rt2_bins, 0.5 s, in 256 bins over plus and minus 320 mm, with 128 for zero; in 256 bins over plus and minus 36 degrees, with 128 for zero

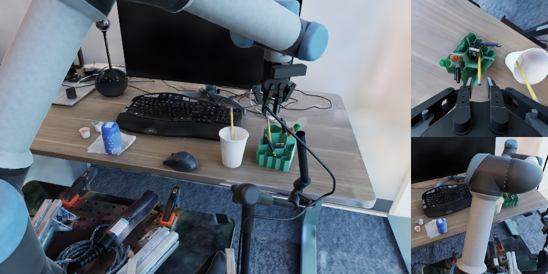R 661 -321 163, 0 0 -100, -52 85 0, 25. Camera -167 -359 561, 82 24 -53, 28 -96 0

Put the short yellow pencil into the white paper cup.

0 128 128 128 128 128 128 179
